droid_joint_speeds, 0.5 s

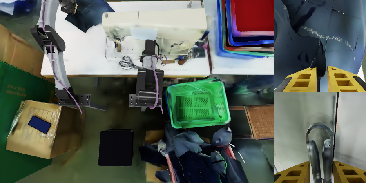R joints -4 78 30 -13 -4 88, 288 -241 27, 48 3 -88, -88 4 -48, 23. L joints 1 146 146 -63 0 -66, 593 239 116, 46 1 -89, 82 -39 42, 9. Camera -122 -199 873, 20 2 -98, 1 -100 -2

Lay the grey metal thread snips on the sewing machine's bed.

[0.00, 0.01, 0.00, 0.00, 0.00, 0.00, 0.62, -0.01, 0.03, 0.01, 0.00, 0.01, -0.01, 0.60]
